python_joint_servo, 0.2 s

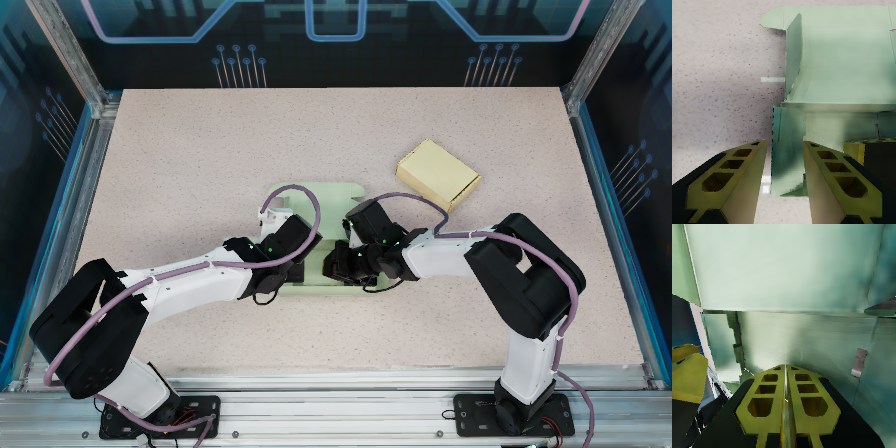R joints 41 107 51 0 -21 51, 273 15 14, 15 63 -76, 0 -77 -64, 0. L joints -46 89 49 -25 -24 -40, 280 108 63, 56 1 -83, -1 -100 -1, 36. Camera -163 7 951, 50 -1 -86, -1 -100 0
right.servo_j([0.713, 1.863, 0.894, 0.006, -0.374, 0.888])
right.gripper.move(0.000)
left.servo_j([-0.810, 1.555, 0.848, -0.428, -0.421, -0.707])
left.gripper.move(0.036)

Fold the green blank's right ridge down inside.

right.servo_j([0.712, 1.863, 0.888, -0.023, -0.372, 0.887])
left.servo_j([-0.806, 1.583, 0.808, -0.359, -0.419, -0.710])
